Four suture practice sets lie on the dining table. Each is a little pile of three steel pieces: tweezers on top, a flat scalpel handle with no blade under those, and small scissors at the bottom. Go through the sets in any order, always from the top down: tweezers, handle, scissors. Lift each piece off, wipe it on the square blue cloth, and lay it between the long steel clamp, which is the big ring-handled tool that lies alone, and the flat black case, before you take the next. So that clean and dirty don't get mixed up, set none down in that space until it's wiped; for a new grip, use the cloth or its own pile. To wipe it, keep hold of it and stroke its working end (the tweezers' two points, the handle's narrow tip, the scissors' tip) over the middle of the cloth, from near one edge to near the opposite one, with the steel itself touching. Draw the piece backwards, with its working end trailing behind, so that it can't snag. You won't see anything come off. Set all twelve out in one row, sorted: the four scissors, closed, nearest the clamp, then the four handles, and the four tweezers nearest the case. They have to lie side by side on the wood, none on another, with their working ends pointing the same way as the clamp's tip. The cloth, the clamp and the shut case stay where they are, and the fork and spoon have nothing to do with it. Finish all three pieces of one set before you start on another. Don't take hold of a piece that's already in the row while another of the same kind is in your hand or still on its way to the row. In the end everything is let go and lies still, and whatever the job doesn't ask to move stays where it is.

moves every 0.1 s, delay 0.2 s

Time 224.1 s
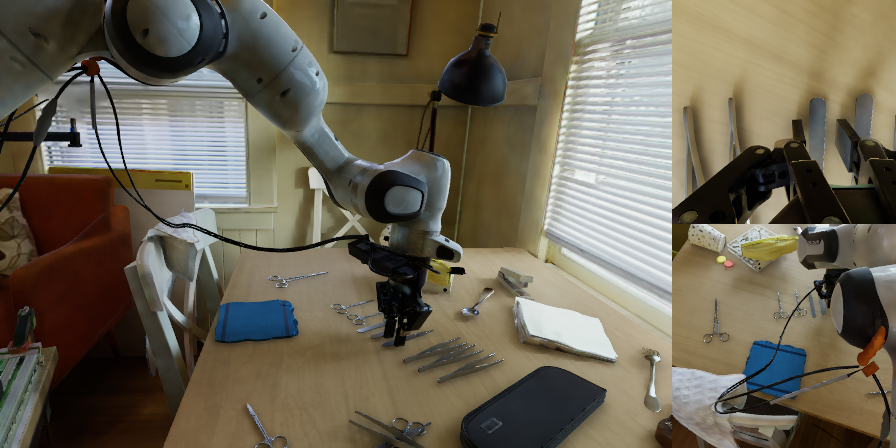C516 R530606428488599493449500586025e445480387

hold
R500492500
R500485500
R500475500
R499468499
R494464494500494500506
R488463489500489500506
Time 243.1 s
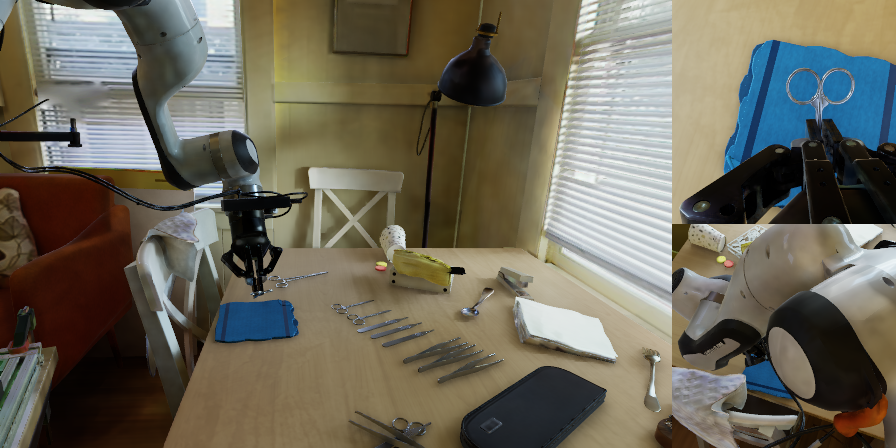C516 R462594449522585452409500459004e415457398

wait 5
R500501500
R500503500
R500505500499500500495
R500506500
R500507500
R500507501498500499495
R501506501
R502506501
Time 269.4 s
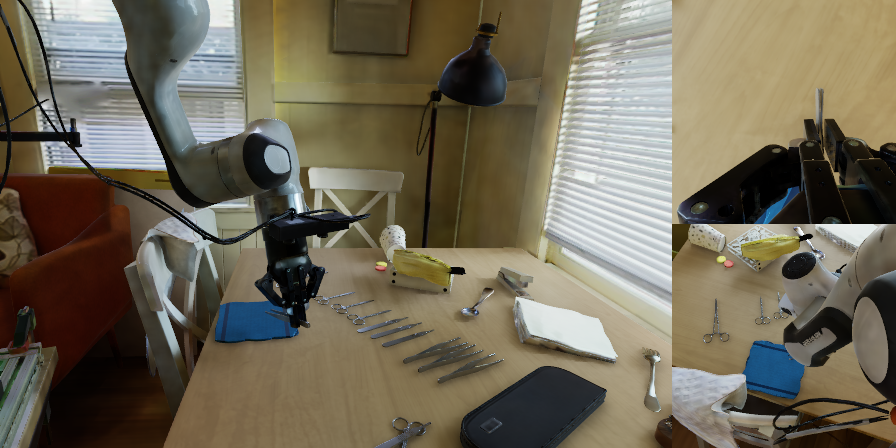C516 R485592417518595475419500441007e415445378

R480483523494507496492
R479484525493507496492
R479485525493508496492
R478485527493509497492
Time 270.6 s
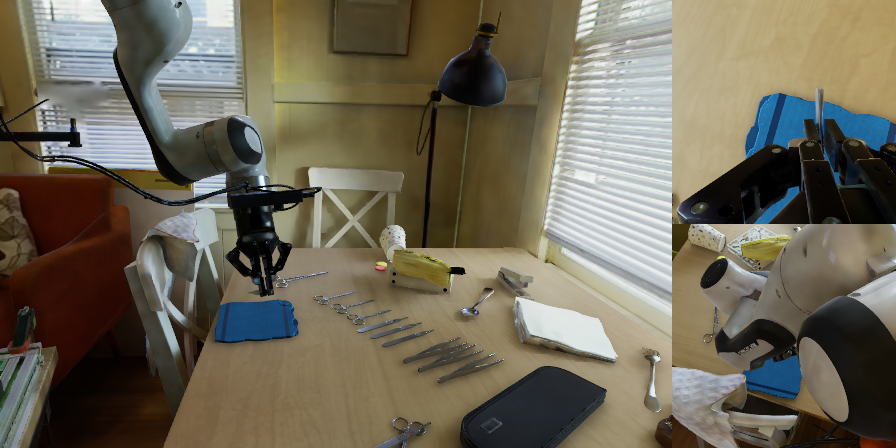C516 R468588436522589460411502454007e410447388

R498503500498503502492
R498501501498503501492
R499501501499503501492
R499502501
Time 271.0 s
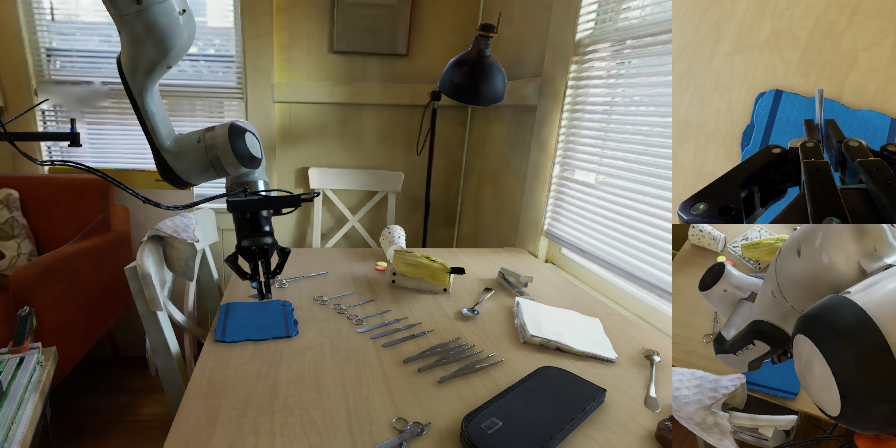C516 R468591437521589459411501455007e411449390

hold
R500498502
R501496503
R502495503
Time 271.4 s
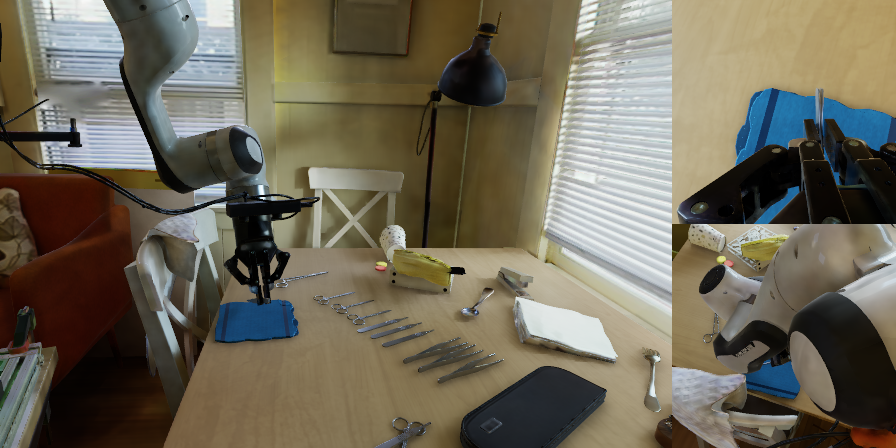C516 R467593436520588458410500456007e411450391

R501494502
R499496500
R498497498
R497498498
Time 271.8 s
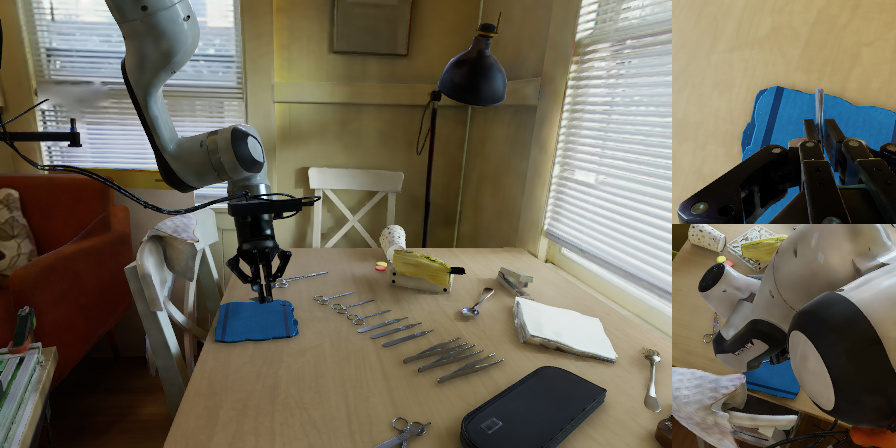C516 R468592437521589459410501457007e412450391

R498498498
R498498499
hold
hold
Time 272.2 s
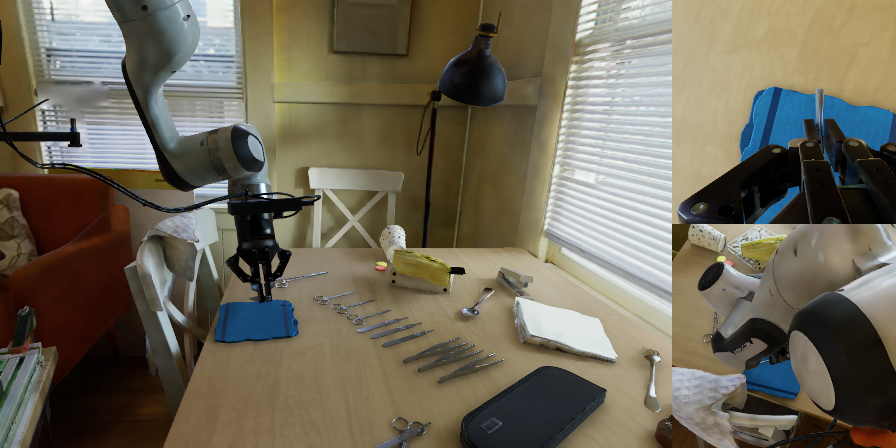C516 R467592437520588458409500458007e412450391

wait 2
R500501499
R500502500499499500492
R500503500
R500504500498499499492
R500506500
R501507501
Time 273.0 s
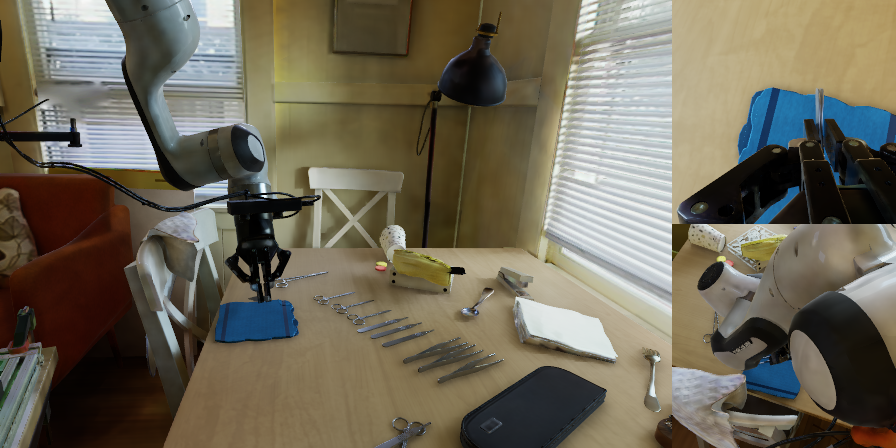C516 R467592437519588457409500458007e412450391

R501508501
R502508501498499498492
R502508502497499498492
R503508502497499498492
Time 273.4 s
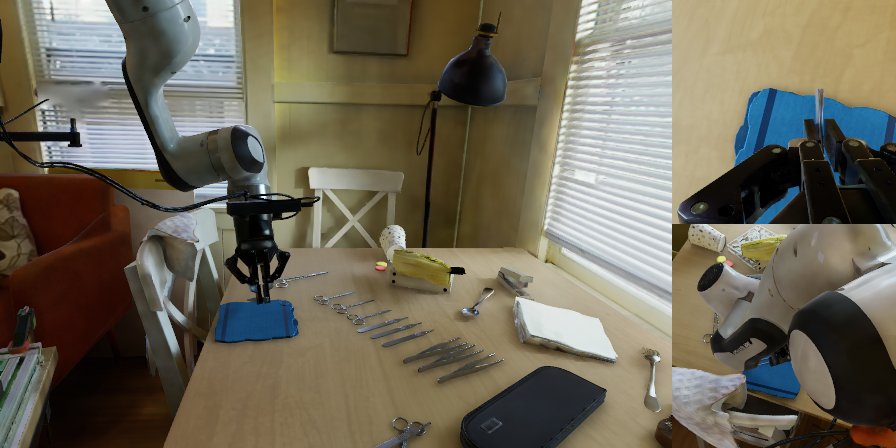C516 R467592436519588457409499458007e412450391

R503508503497499497492
R504509503498499497492
R504509503498499497492
R505508502498499497492
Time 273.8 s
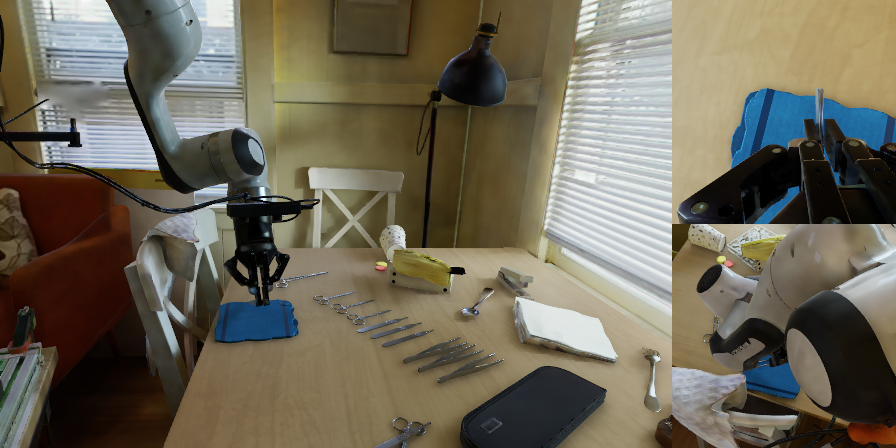C516 R466593436519587455409498458007e413451392

R505508502497499496492
R505508502497499496492
R505508502497498496492
R500500500500500500492
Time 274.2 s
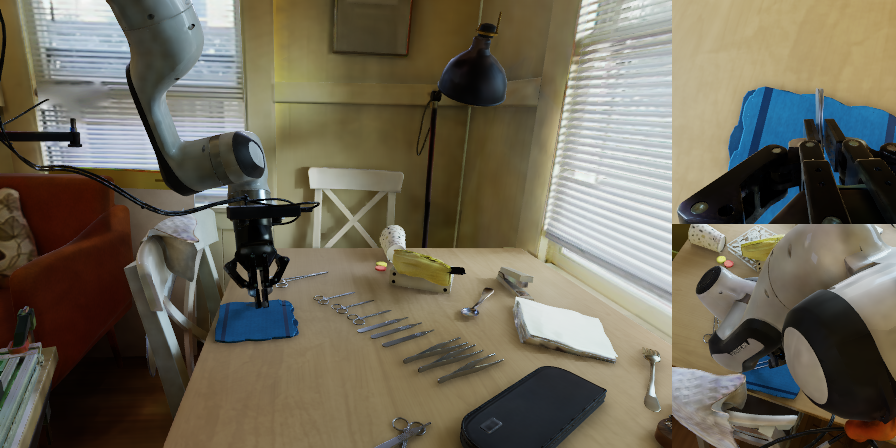C516 R466595436518587454409498459007e413452393

hold
hold
hold
R500502498
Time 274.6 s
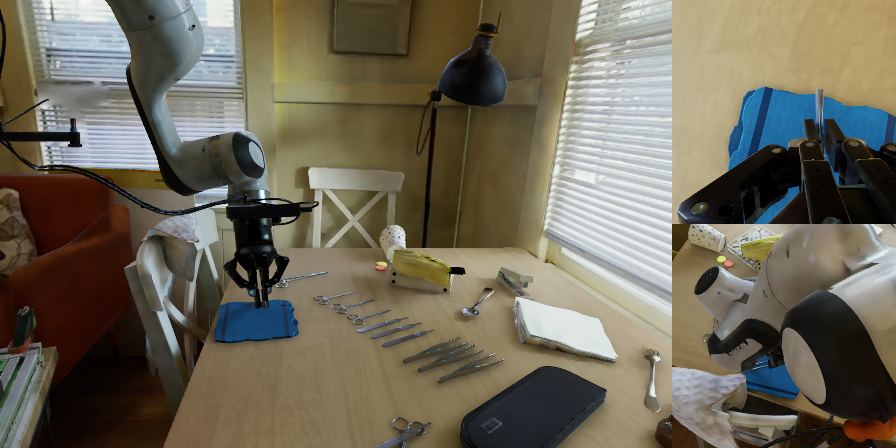C516 R466595436519587454409497459007e413452393

R501503495
R501504493
R500505491
R501506490
R500500500
R500500500500500500492
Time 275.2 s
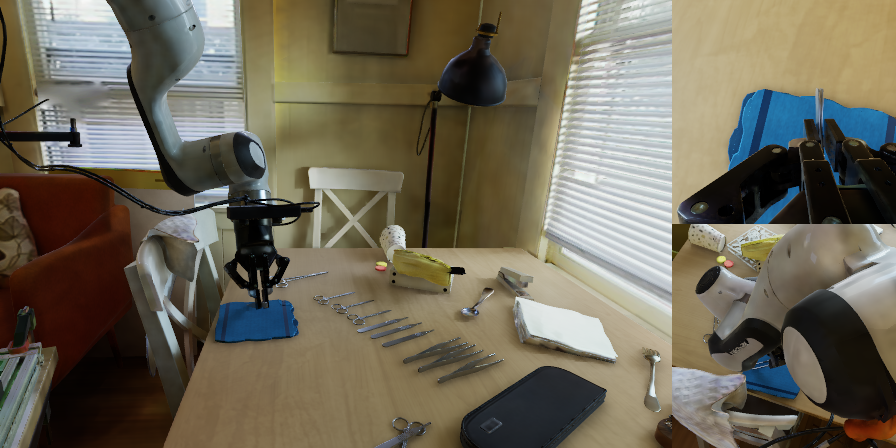C516 R466595436518587453409497459007e413452393

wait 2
R502504497
R504508492
R508510485
R511511478
R513511473
R514511471
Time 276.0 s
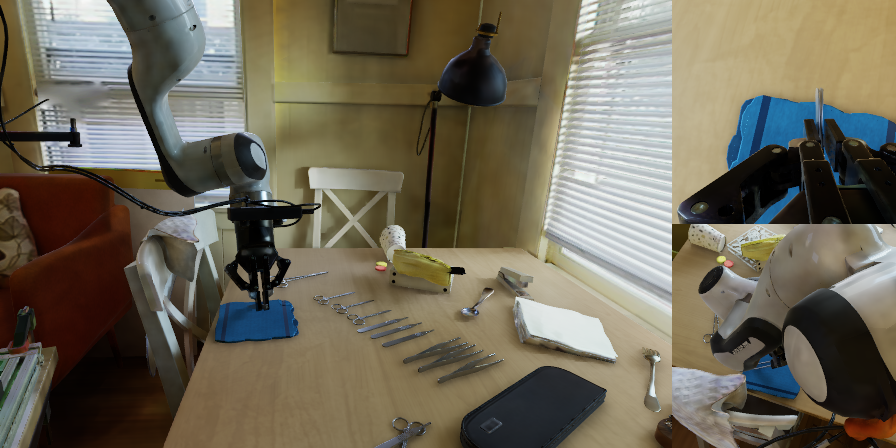C516 R467595434517586453408497461007e414452393

R514509471500497499492
R513507471500496499493
R511505471501496499493
R510504471501496499493
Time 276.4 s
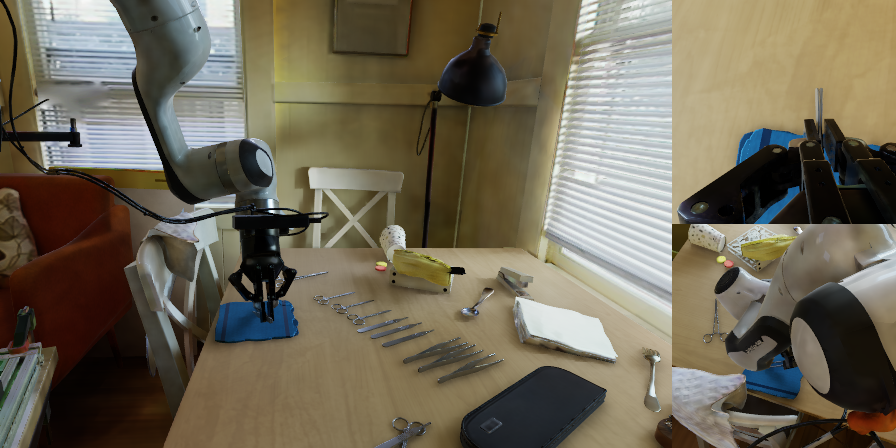C516 R470597426516586451407496463007e415452391

R509502470501496499493
R509501470501496499493
R508501471502496499493
R507501471502496499493
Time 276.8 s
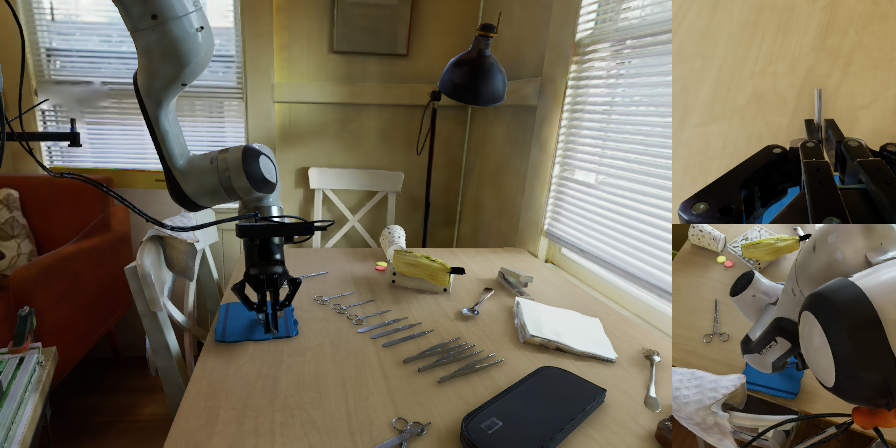C516 R473599419516585451407496463007e416452389

R506501471502496499493
R506501471502496499493
R504500475502496499493
R503500478501496499493
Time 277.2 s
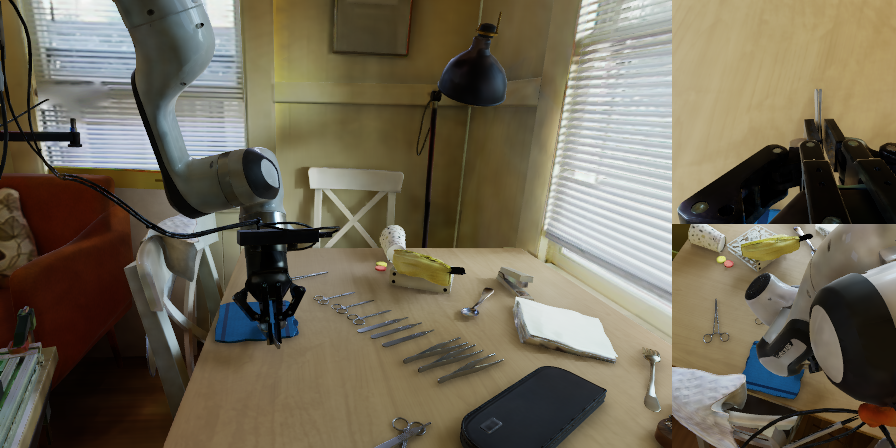C516 R476599411516585450407496463007e417450387

R502483481501496499493
R502466483502496499493
R509463487503501499493
R514464488504508500493
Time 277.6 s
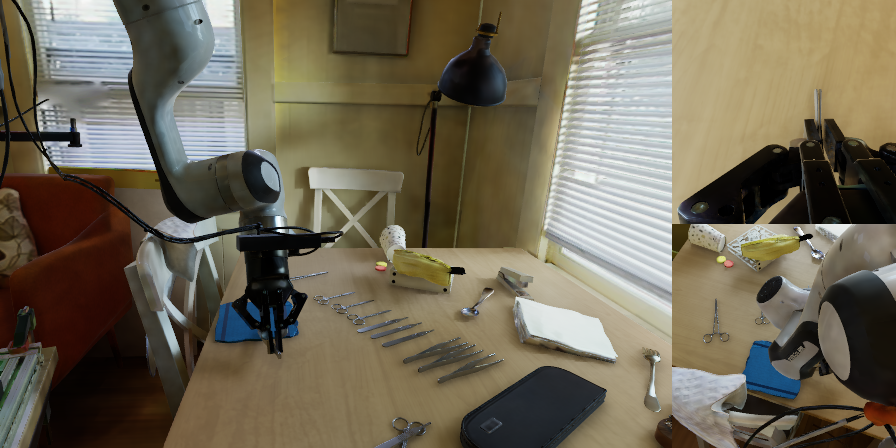C516 R477599405516585450407496463007e416449384

R524476488505515501493
R533487489506520502493
R543496491506522501493
R549501493505523501493
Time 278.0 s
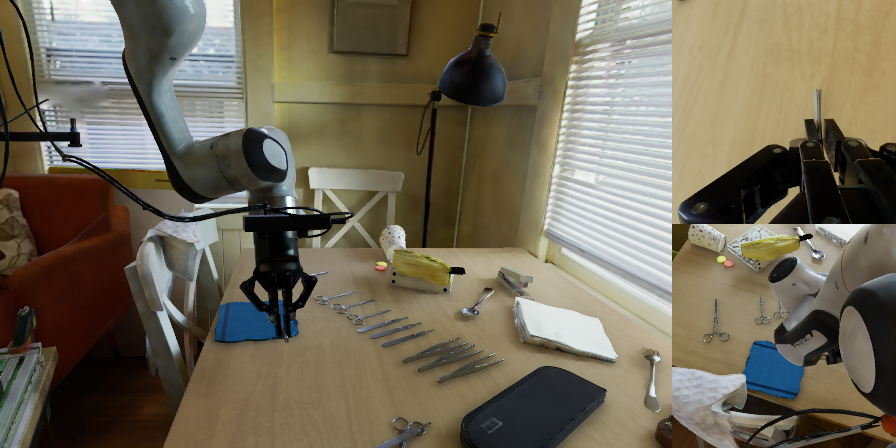C516 R482590403512587453404498472007e414445379

R541506496503517501493
R542509498503517501493
R544510498503518501493
R537509499503516501493
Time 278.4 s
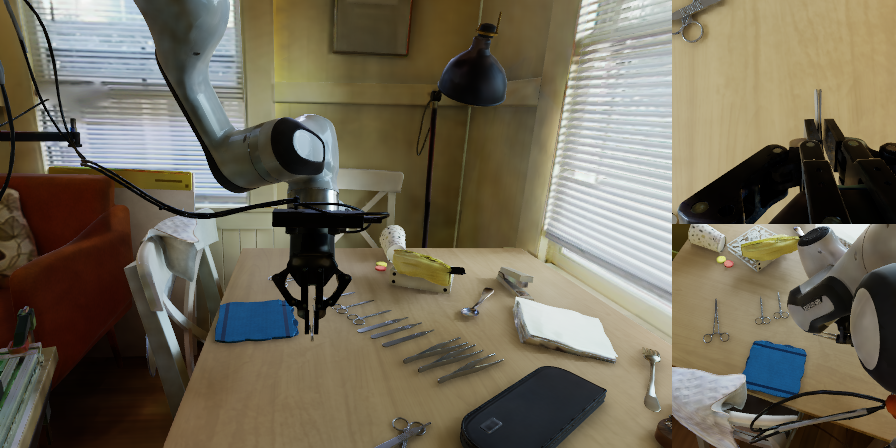C516 R493587400502590457400499494007e419448378

R543508497503517501493
R546508496503519500493
R539507497502516500493
R544507496502518499493
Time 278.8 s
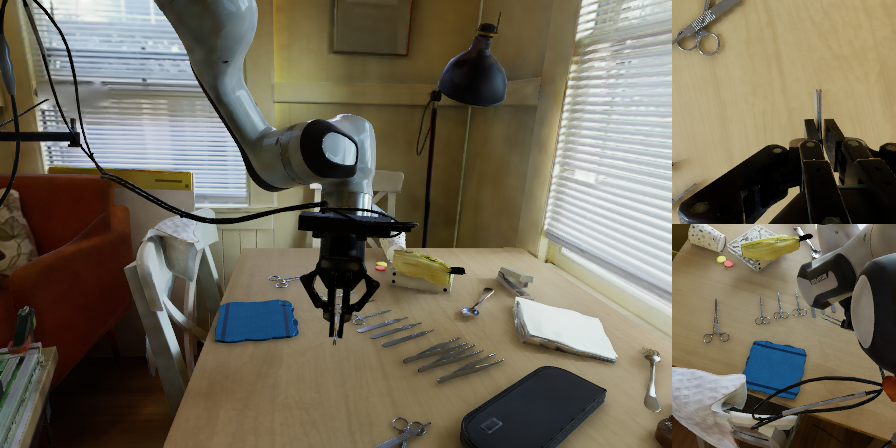C516 R503588400494592462401498512007e425452379

R546508496503520499493
R539508497502517499493
R544508496502519498493
R547509496502521498493
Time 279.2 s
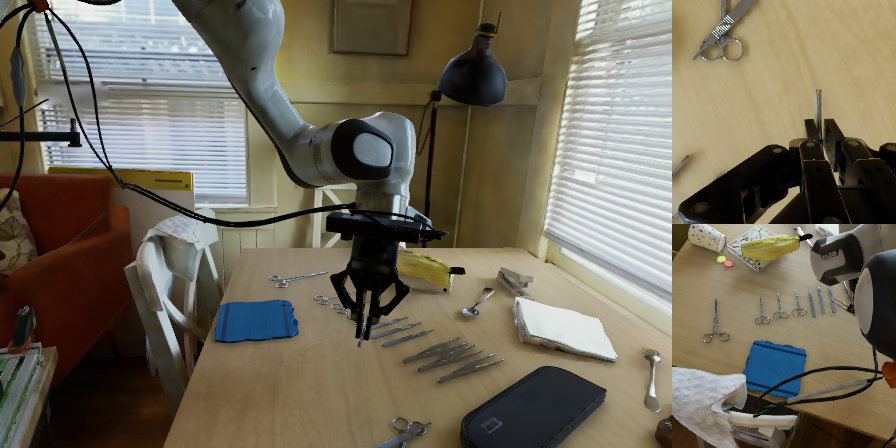C516 R514587399488594468404498529007e432458379

R540508497501518498493
R544508496501519498493
R547509496501521497493
R541509497500518498493
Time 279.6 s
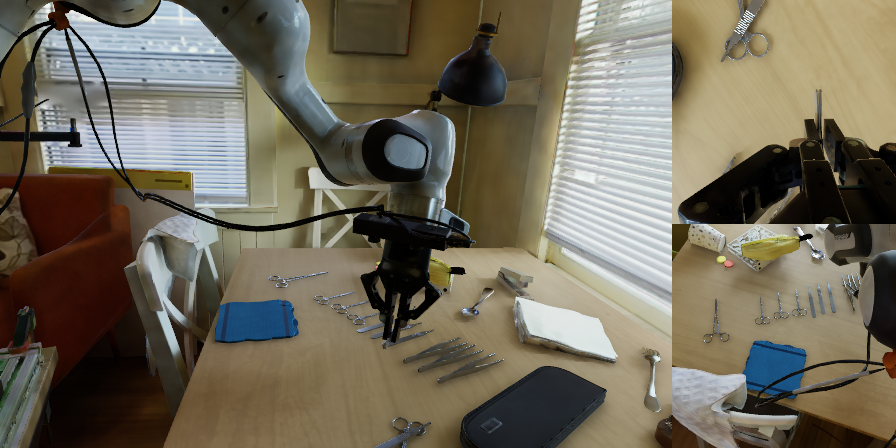C516 R525587398484595475411497546007e438464378

R545512495500520497493
R548516495501521497493
R542516496500518497493
R544522495500520497493
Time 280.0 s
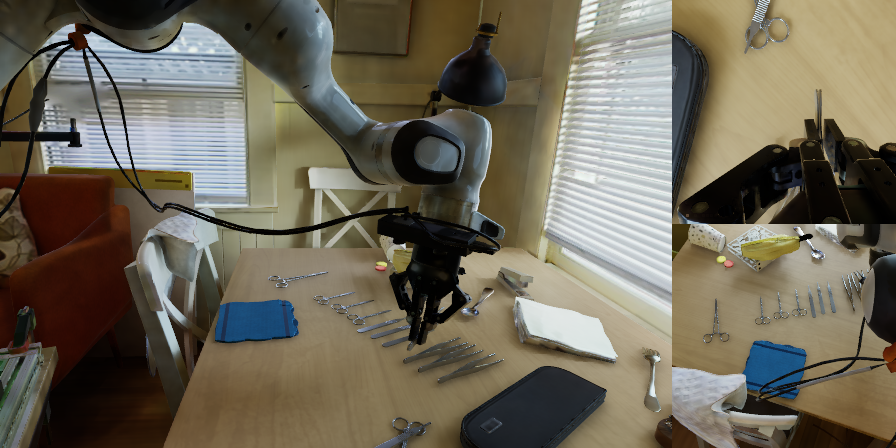C516 R535587398482597481421498561007e444471378

R544526495500521496493
R538525496500519496493
R534528496499517497493
R529528496499515497493
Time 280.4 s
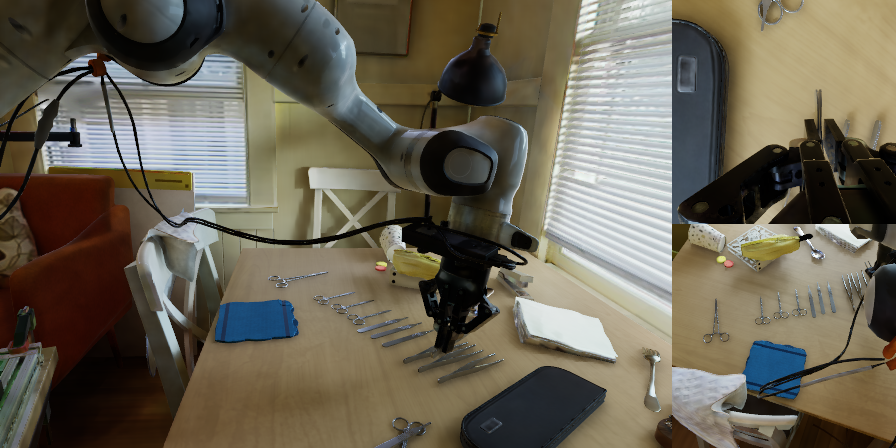C516 R546591397482598487434497575007e450481377

R525527497499514497493
R519522497498510498493
R513520497497507499493
R509519497497504499493
